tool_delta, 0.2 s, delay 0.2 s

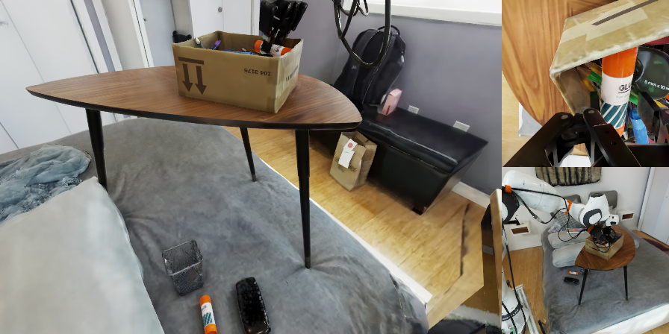R 54 109 614, -24 95 21, -66 0 -75, 37. Camera 204, 1 61 79, 100 -2 0

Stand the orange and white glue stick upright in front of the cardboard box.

R498499511498497498501
